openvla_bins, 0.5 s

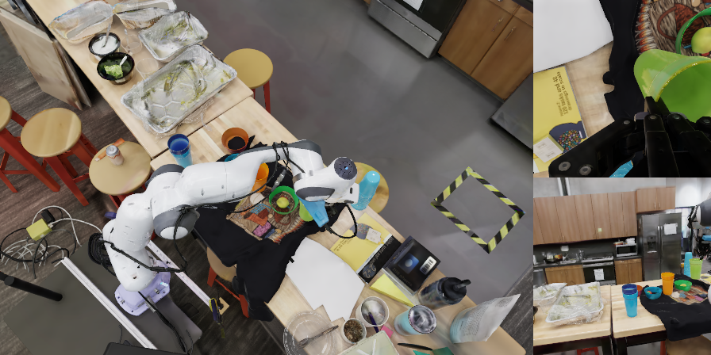R 189 106 1330, -9 39 92, -56 -78 28, 3. Camera 1449, 1 -47 -89

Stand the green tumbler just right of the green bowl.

127 141 153 128 128 128 1
